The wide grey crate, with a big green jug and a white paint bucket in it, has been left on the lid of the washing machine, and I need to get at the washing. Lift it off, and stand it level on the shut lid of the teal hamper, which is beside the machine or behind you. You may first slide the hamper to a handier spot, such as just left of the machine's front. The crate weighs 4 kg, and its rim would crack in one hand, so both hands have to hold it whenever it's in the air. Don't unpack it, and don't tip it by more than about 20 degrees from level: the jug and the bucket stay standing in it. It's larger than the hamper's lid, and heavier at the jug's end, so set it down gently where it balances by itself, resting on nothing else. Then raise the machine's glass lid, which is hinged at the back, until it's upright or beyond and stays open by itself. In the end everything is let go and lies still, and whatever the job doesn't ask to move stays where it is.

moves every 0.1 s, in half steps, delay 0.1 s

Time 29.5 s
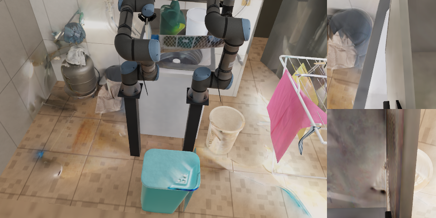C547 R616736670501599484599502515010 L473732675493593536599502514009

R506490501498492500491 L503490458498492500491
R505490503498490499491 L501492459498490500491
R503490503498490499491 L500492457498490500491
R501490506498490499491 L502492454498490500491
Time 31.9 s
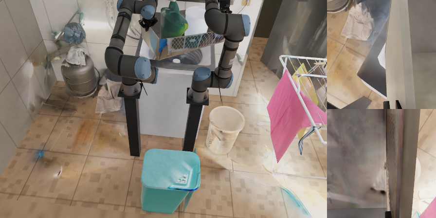C547 R613729677507598480591502542010 L475727643485595529591502541009

R487496515498488500491 L500496457498488500491
R485496516498488500491 L500498457498488500491
R484496518498488499491 L500498457498488500491
R482496519498486499491 L502498454498486500491
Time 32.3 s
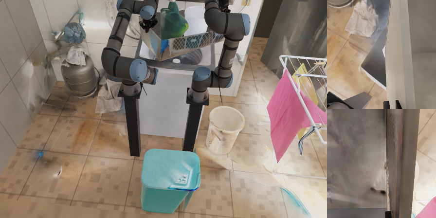C547 R612729679508598480589502546010 L475726637484595527589502545009

R480496519498486499491 L501498452496486499491
R480498519498484499491 L501498451496486499491
R478498520498484499491 L503498450498486499491
R478498520498484499491 L503498450498484500491
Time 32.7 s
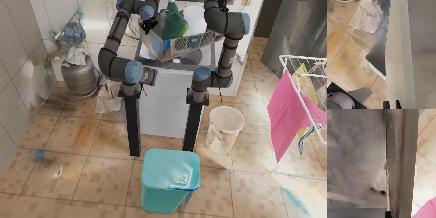C547 R609728681510597480586502551010 L475726632483595526586502550009

R481498517498488499491 L503498458498488500491
R479498517498488499491 L503498458498486500491
R477498518498486499491 L502498456498486500491
R475498518498486499491 L502498454498486500491
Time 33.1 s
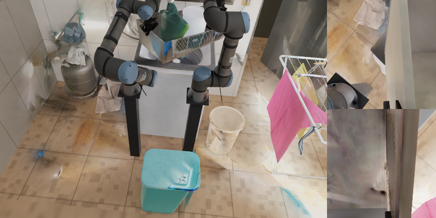C547 R607728683511597480583502556010 L476726626482595524583502555009

R473498518498484499491 L503498452498486500491
R472498519498484499491 L503498452498484500491
R472498519500484498491 L503498452498484500491
R472498519500484498491 L503500452498484500491
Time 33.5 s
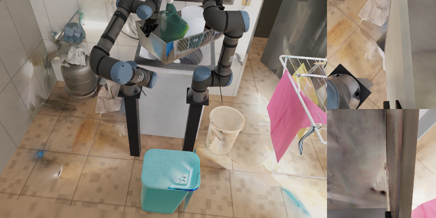C547 R604727685513597480579502561010 L477725620481596522580502560009

R475498516500486498491 L503500460498488500491
R475498516498486499491 L503500458498488500491
R473500517498486499491 L505500458498486500491
R469500517498486499491 L504500456498486500491
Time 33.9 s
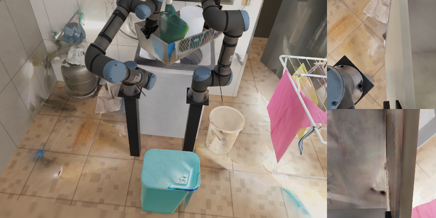C547 R601727687515597481575502566010 L477725615480596521576501565009

R467500518498484499491 L506500454498484500491
R465500518500484498491 L505500452499484502491
R465500516500484498491 L505500452499484502491
R465500516500484498491 L507500451499484502491
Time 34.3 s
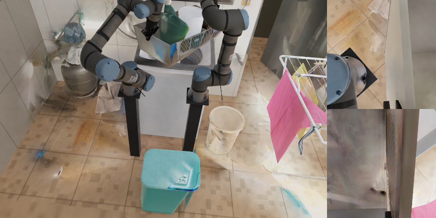C547 R597727689516597481571502570010 L478725610480596519572501569009

R471500515500486498491 L505500460499486502491
R470500513500486500491 L505500460498486500491
R468500514500486500491 L507500459498486500491
R464500512500486500491 L507500457498486500491
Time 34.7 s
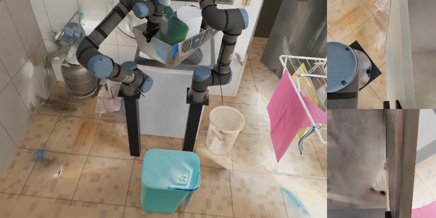C547 R593727691518597482567502574010 L479725604478596517568502574009

R462500513500484498491 L508502453499486502491
R460500513500484498491 L508502453499486502491
R460500511498484499491 L509502451499484502491
R460500511498484499491 L509502451500484502491
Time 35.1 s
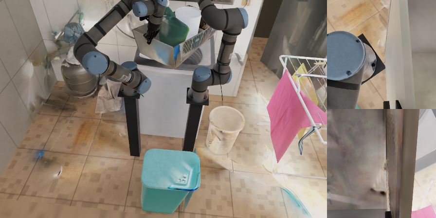C547 R588726692519597483562502578010 L480725599478596516563502578009

R465500510498486499491 L507500459500486502491
R465502508500486498491 L507500459500486502491
R464502506500486498491 L507500459500486502491
R462502505500486498491 L507502457499486502491
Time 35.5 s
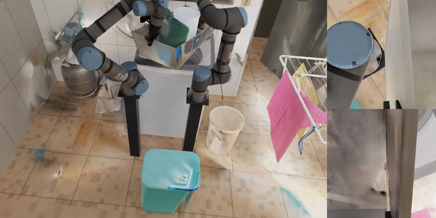C547 R584726694520597484557502582010 L482725594477596514558502581009

R460502505500486500491 L508502455499486502491
R460502503500486500491 L508502453499486502491
R458502504500484500491 L510502453499486502491
R457502502500484500491 L510502453500486502491
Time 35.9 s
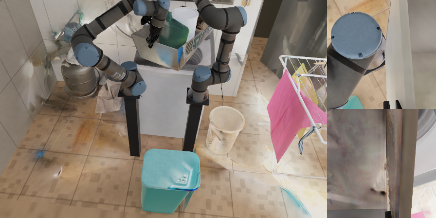C547 R579726694521597485553502585010 L483725588476596513553502585009

R464502502500486500491 L507502459500488502491
R463502500500486498491 L507502459500488502491
R463502498500488498491 L507502459500488502491
R462502494500486498491 L506502455499486502491
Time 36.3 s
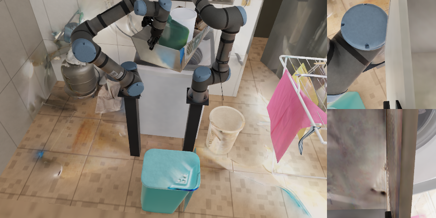C547 R574726694521597486547502588010 L485725583476596511548502587009

R459504493500486498491 L508502453499486502491
R459504493500486498491 L508502453499486502491
R457504493500486500491 L508502453500486502491
R457502493500486500491 L508502453501486504491
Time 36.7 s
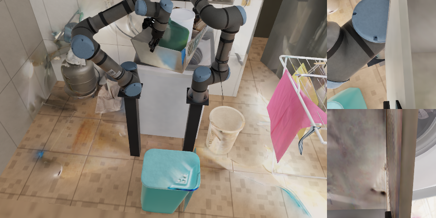C547 R569727694522597487542502591010 L486725578476597509543502590009

R464502494500488500491 L507502459501488504491
R465502492500488500491 L507504459501488504491
R466504487502488500491 L507504457500490502491
R464504486501488498491 L506504455499488502491
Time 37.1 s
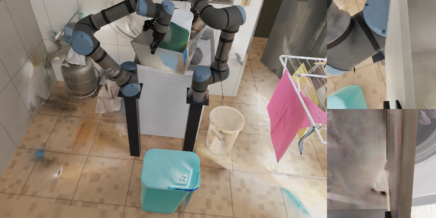C547 R564727693523597488538503593010 L487725572475596509538502592009

R463504484501488498491 L506504454499488502491
R463504482501488498491 L507502451500488502491
R463502482500488498491 L507502451500488502491
R461502482500488500491 L507502451500488502491
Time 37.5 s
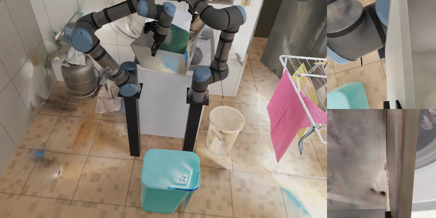C547 R559727691524597490533502594010 L488726567474596507534502594009

R468502485500490500491 L505502460500490502491
R469504482500492500491 L503504458500492502491
R470504478500492500491 L503504458500492502491
R470504476500492498491 L502504454500492502491
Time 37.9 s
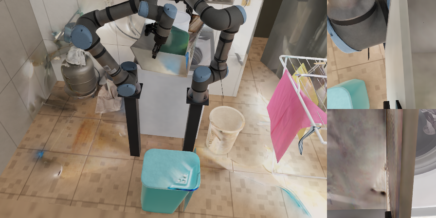C547 R555727689524597490529502596010 L489726562474596506530502595009

R469504474501492498491 L503504452499492502491
R469504472501492498491 L503504452499492502491
R468504470501492498491 L503504450499490502491
R468504470500490498491 L503504450500490502491
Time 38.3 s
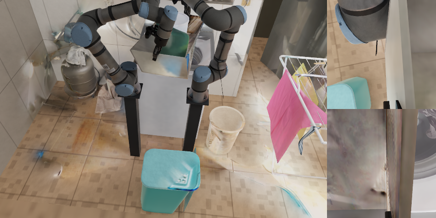C547 R551727685524597491525502597010 L490726556474596505527502596009

R476502475500492498491 L503502458500492502491
R478502474500492500491 L503502458500492502491
R477504472500494500491 L500502457500494502491
R476504469500494500491 L500502455500494502491
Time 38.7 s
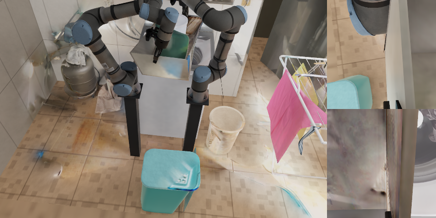C547 R547728682525597492522502598010 L491726551474596504523502597009

R476504467500494500491 L499504453500494502491
R475504465501494498491 L501504451500494502491
R475504465501494498491 L501504451500494502491
R476504467501494498491 L501504451500494502491
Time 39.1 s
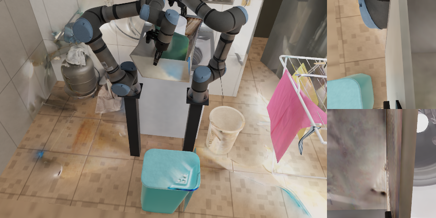C547 R544728678524597493519502598010 L491727545474596503521502598009

R481504470500494498491 L500502457500494502491
R483504471 L499502461
R485504473 L498502464
R488504474500496500491 L496502466499496502491
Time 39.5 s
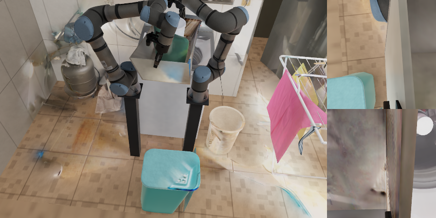C547 R541728674525597493517502598010 L492727540474596503518502598009

R488502476 L497502468
R489502478 L497502470
R491502479 L498502472500496502491
R492502481501498498491 L496502474
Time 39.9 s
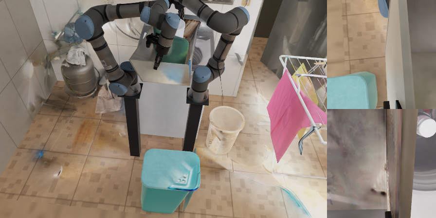C547 R540728671525597493516503599010 L492727536474596502517503598009

R492502483 L497502478
R494502485 L497502480
R495504487501498498491 L498502482
R497504488 L498502484
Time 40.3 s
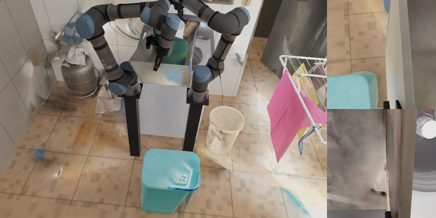C547 R538728669525597494515502599010 L492727534474596502516503599009

R498504490 L496502484
R498502492 L497502486
R498502492 L497502488500498502491
R499502494500498500491 L497502488
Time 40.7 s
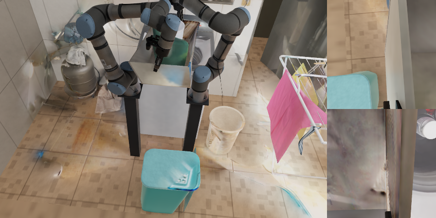C547 R538728667525597494515502599010 L492727532474596502516502599009

R499502494 L497502488
R499502494 L497502488
R499502494 L496502491
R497502495 L496502491
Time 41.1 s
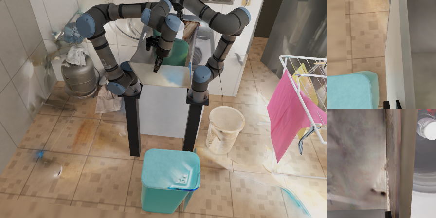C547 R537728666525597494514502599010 L492727531474596502515502599009

R497502495 L496502491
R497502495 L496502491
R499502494 L498502490
R499502494 L498502490
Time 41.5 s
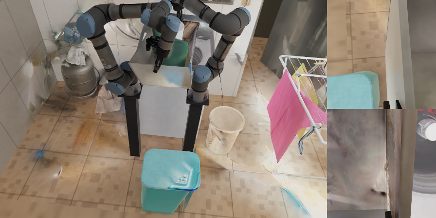C547 R537728665525597494514502599010 L492727530473596502515502599009

R499502494501498498491 L498502490
R499502496 L498502492
L497502495
L497500497
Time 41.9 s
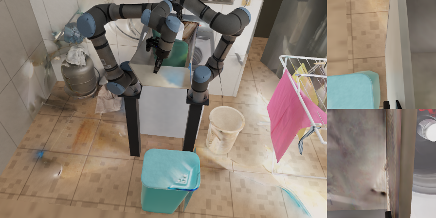C547 R536728665525597494513502599010 L492727529473596502515503599009

R502502501 L498500499
R502502501 L498500499
R502502501
R502502501 L496502499
R502502501 L496502499
R504502501 L496502499
R501504494 L502502489500496502491
R499504486500496498491 L508504480500494502491
R495506479 L514504470500492502491
R492506473500494498491 L518504463500492502491
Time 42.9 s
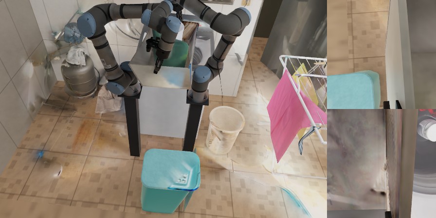C547 R536728664525597495513502599010 L493727528473596501514503599009

R491506469500492498491 L521506458500492502491
R492506475500494500491 L517504465500494502491
R494504473500494500491 L516504463500494502491
R493504471500494500491 L514504464
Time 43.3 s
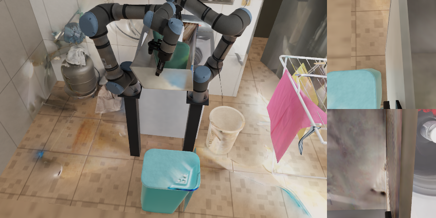C547 R535729660525597495510502599010 L495728523473596500511503599009

R492504467500494500491 L513504460500494502491
R492504465501494498491 L514504456500494502491
R491504463501494498491 L514504456500494502491
R491504463501494498491 L516504453500494502491
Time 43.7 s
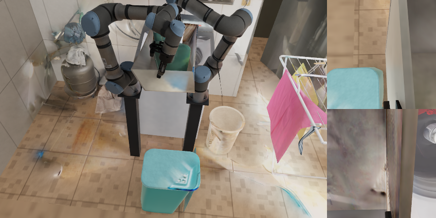C547 R534729656525597496507502600010 L497728518473596500509503600009

R491504463500494498491 L516504453500494502491
R493504469 L512504462
R494504466 L509502461
R494504464500496500491 L509502459500496502491
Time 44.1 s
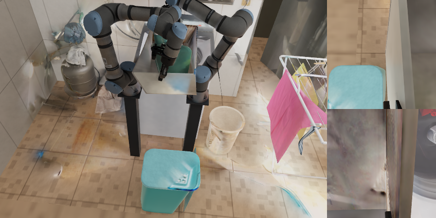C547 R533729652525597497505502600010 L499728513473596499506503600009

R493504463 L509502457
R494504458502496500491 L508502455
R494502458 L508502453500496502491
R494502456500496498491 L507502451
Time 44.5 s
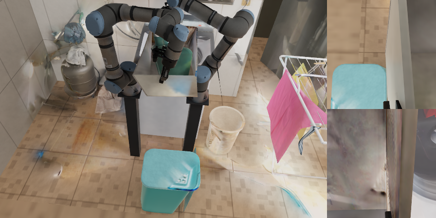C547 R532729647525597497504502600010 L501728508473596498505503600009

R494502456 L507502451500494502491
R493502461500496498491 L506502455
R495502460 L504502456
R495502460 L504502456
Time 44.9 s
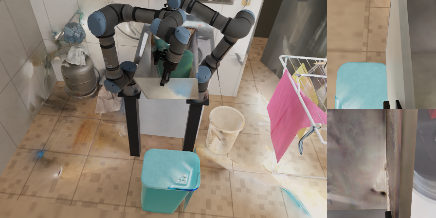C547 R531729642525597497502502600010 L502728502473596498503503600009

R496502458 L502502454
R496502456500496498491 L501500452
R495502454 L501500451502498501491
R495502454 L501500451
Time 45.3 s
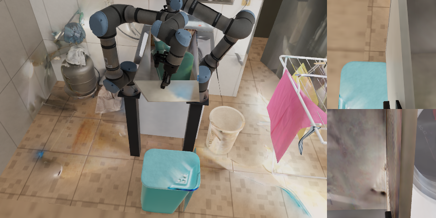C547 R530729637525597497501502600010 L503728497473596498502503600009

R495502452 L500500449
R496502458 L500500455
R496502458 L497500453
R496500458 L495500454
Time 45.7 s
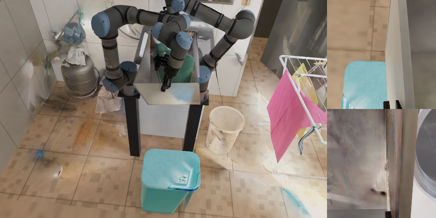C547 R529729631526597497500503600010 L503728491473596498501503600009

R496500456 L495500452
R497500453 L495500452500498500491
R497500453 L495500450
R497500453 L495500450
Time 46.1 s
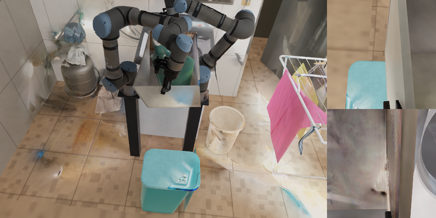C547 R528729626526597497500503600010 L503728486473596498501502600009

R497500451 L495500450
R498500457 L494500454
R498500457 L492500455
R498500457 L492500455
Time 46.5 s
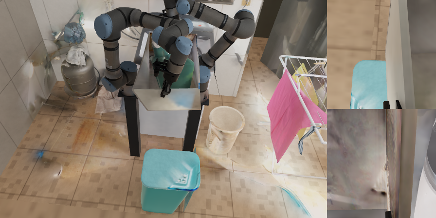C547 R528729620526597497500503600010 L502727480473596498501503600009

R498500455 L489500453
R499500453 L489500451
R499500453 L489500451
R499500453 L489500451
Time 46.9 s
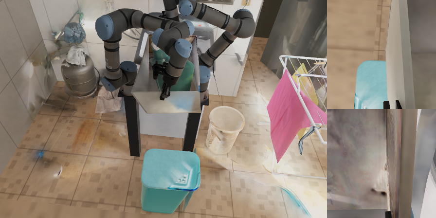C547 R527728615526597497500503600010 L502727474473596498501503600009

R499500453 L489498451500502502491
R498502457 L490500455
R500502457 L488500456
R500502457502502500491 L486500456
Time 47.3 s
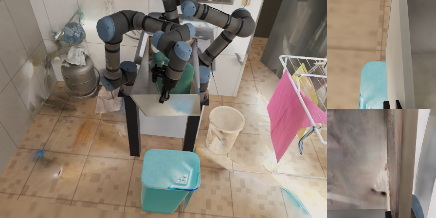C547 R527728609526597497500503600010 L501727469473596498501503600009

R500500455 L485500454
R500500455 L483500455
R499500453 L483500453500502502491
R499500453501502498491 L483500453
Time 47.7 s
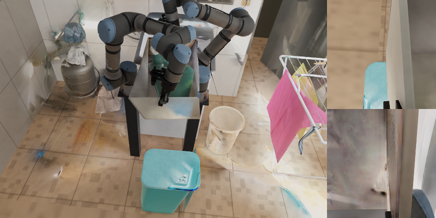C547 R527728603525597497501503600010 L500727463473596498502503600009

R501502452 L483500453
R500502457 L486500458
R501502459502504500491 L484500458502504501491
R500502457 L484500458
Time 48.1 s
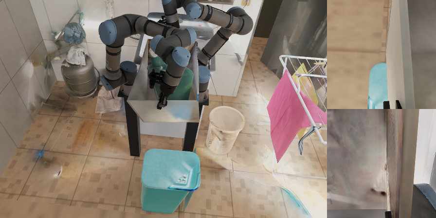C547 R527727597525597497501503600010 L498726458473596498502503600009

R502502456 L484502457
R500502455 L483502455
R499502453 L483502453500504502491
R499502453501502498491 L481502453
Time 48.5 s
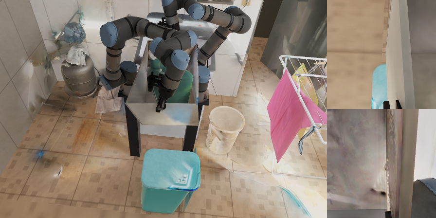C547 R527727592525597497503502600010 L497726452473596498504503600009

R501502452 L481502453
R500502457501504498491 L482502457
R500504457 L482504457
R500506457 L482504457502502501491
